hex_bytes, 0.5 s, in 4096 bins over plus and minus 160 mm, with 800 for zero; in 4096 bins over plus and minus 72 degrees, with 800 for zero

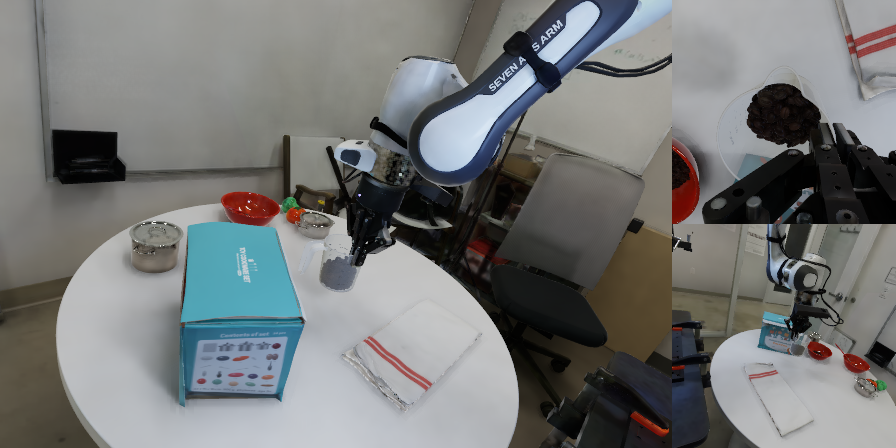R 119 322 583, -2 100 6, 47 6 -88, 3. Camera 490, 11 41 91, 97 -25 0

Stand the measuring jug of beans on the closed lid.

44380B4067F87FD803FE8
